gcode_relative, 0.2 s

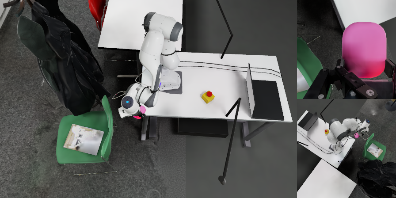R 161 354 162, -9 -20 -98, -92 39 1, 71. Camera 47 970 1611, 3 -45 -89, -100 -6 0

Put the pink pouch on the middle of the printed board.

G91 G1 X27.3 Y3.4 Z-0.9 A0.7 B0.4 C-7.0 S30.0
